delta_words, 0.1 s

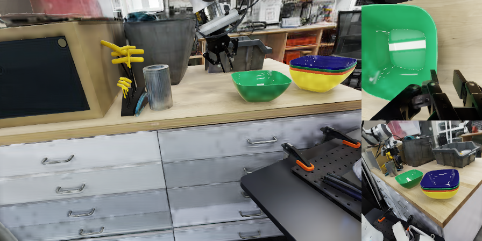R 164 172 715, 36 93 -4, -93 36 8, 28. Camera 300, -4 47 88, 100 8 0

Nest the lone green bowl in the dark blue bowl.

R right 4 down 6 near 1 tipaway 0 close 1
